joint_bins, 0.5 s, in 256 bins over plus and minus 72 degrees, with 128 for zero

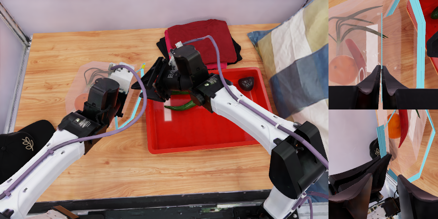R joints 33 107 84 -9 -27 72, 373 71 204, 37 80 -48, -17 -45 -88, 38. L joints -30 82 58 -15 -15 4, 368 147 166, 79 -15 -59, -34 -92 -21, 2. Camera 11 17 866, 40 -2 -92, -5 -100 0

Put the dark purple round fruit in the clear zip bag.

117 117 129 94 163 112 134 128 128 128 128 128 128 0
